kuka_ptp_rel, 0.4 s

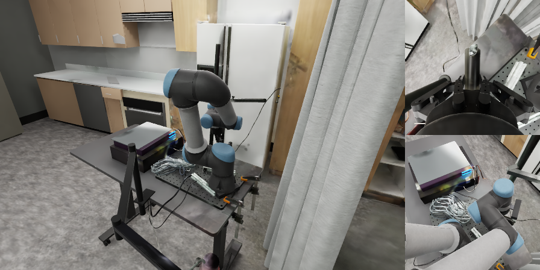R joints -234 -110 151 -136 -98 57, 240 -162 95, -7 -15 -99, -93 36 1, 37. Camera -732 590 785, 76 -48 -44, -54 -84 0

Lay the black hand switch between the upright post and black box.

PTP_REL {A1 -0.04, A2 0.28, A3 0.03, A4 -0.31, A5 0.01, A6 -0.06}
GRIP(0.0)
